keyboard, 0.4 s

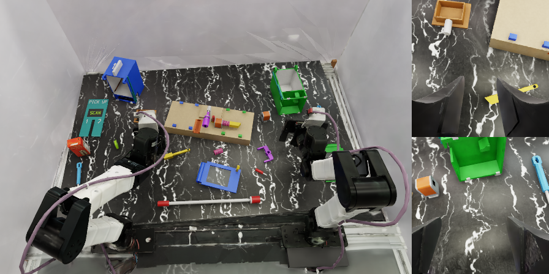R 314 892 563, 4 31 95, 99 9 -7, 89. L -205 859 507, -4 46 89, 100 -1 5, 41. Camera 967, -2 86 51, 100 3 0

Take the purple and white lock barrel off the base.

L> d57 r13 w5 i2 e6
